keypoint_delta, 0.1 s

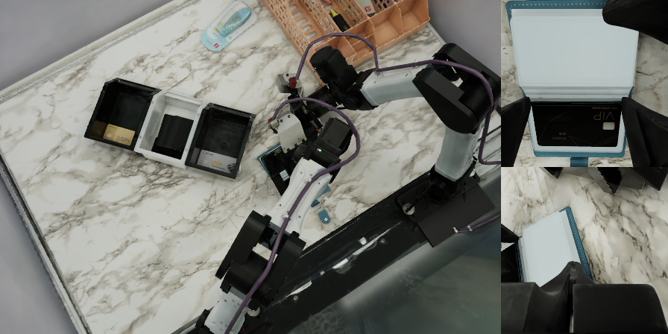R 92 1035 348, -82 37 -44, -23 49 84, 0. L 107 1038 264, -26 89 36, 84 3 54, 87. Camera 1062, 0 97 25, 100 0 0

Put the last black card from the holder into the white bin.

R502503498502503500502504500 L500501501495500496508502504
